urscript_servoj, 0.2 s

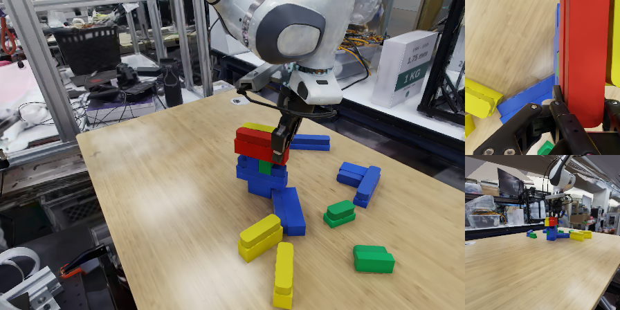R joints -9 24 6 -106 11 123 53, 607 0 136, -11 20 -97, 89 45 0, 32. Camera 233 -405 494, 43 71 -55, 83 -55 -6
servoj([-0.1633, 0.4111, 0.1088, -1.8517, 0.1863, 2.1463, 0.9225])
rq_move(163)

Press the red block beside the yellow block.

servoj([-0.1617, 0.4233, 0.1083, -1.8495, 0.1852, 2.1604, 0.9213])
rq_move(205)
